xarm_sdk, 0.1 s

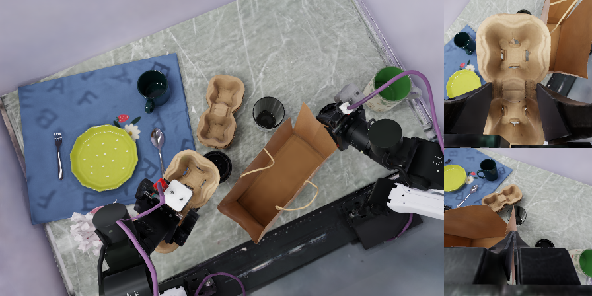R 230 -168 356, 85 34 -40, 37 -93 1, 3. L 189 188 402, 45 -71 -54, -85 -52 -2, 70. Camera 66 139 1309, 20 -8 -98, -42 -91 -1
right.set_servo_cartesian([229.8, -168.1, 356.0, 178.9, -66.6, 23.0])
right.set_gripper_position(28)
left.set_servo_cartesian([188.9, 187.5, 402.0, -178.1, -57.5, -60.2])
left.set_gripper_position(685)

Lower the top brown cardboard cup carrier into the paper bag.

right.set_servo_cartesian([238.7, -163.3, 352.0, 178.4, -67.3, 23.0])
right.set_gripper_position(16)
left.set_servo_cartesian([181.9, 183.7, 398.9, -181.3, -57.5, -59.0])
left.set_gripper_position(538)
